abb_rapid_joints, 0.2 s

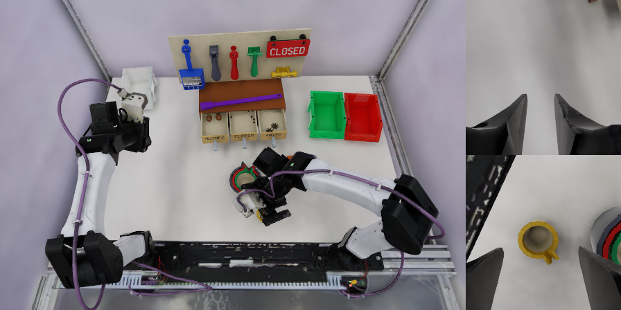R joints 51 84 57 -49 -27 -65, 131 -54 87, -25 44 -86, 86 51 2, 83. L joints 7 67 61 -41 15 16, 311 308 201, 68 -18 -71, -26 -97 0, 28. Camera -166 14 957, 49 3 -87, 1 -100 -3
T_ROB_R: MoveAbsJ [51.3,83.9,56.5,-49.0,-27.2,-65.2], vmax, fine, tool0;
T_ROB_R: g_MoveTo 82.7;
T_ROB_L: MoveAbsJ [6.8,66.9,61.4,-40.8,14.8,15.5], vmax, fine, tool0;
T_ROB_L: g_MoveTo 27.7;

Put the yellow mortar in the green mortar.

T_ROB_R: MoveAbsJ [51.1,83.8,56.5,-49.9,-27.3,-65.2], vmax, fine, tool0;
T_ROB_R: g_MoveTo 82.6;
T_ROB_L: g_MoveTo 28.0;
